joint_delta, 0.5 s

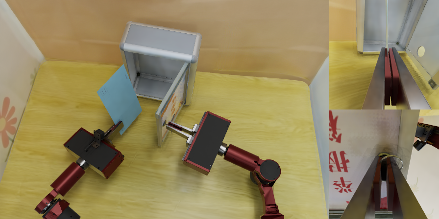R joints 106 -89 -100 -80 92 62 94, 416 -15 142, 31 95 1, -95 31 -4, 5. L joints -58 -94 131 -120 41 13 -30, 416 146 94, 88 -46 -11, -44 -88 21, 1. Camera 82 -43 919, 44 6 -89, 14 -99 0

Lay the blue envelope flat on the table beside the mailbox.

R500500500500500500500495 L509511505481500508500499
